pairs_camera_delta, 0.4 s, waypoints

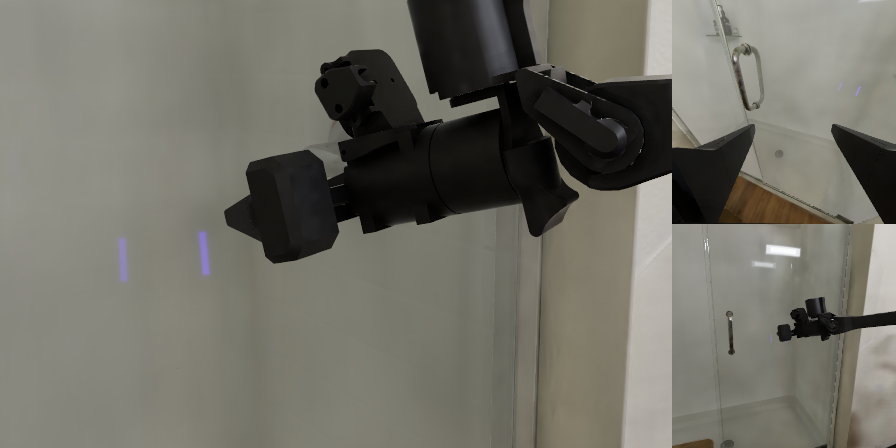R -38 -13 599, -77 14 62, 60 -19 78, 86. Camera 422, 0 -98 -22

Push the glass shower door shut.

done
